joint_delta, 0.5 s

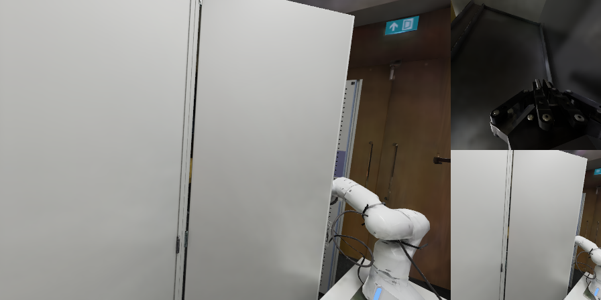R joints -20 73 39 -76 85 143 108, 799 243 83, 53 83 -18, 10 -27 -96, 10. Camera -131 963 686, 81 -58 -8, -58 -81 7

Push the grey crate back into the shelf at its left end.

R384389500283464446203514
